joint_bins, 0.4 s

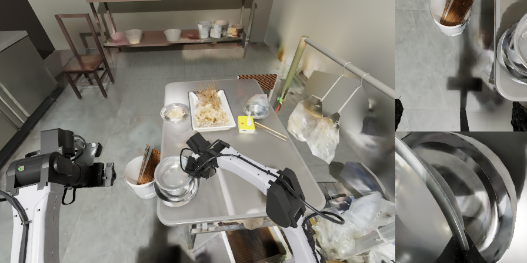R joints 41 127 114 -53 -13 58, 378 65 123, 16 43 -89, -22 -87 -45, 3. L joints 13 78 99 -85 6 10, 275 353 315, 46 -1 -89, 1 -100 2, 94. Camera -50 48 838, 69 -3 -72, -6 -100 -2

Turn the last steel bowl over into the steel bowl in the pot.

128 132 130 125 128 127 0 128 128 128 128 128 128 255
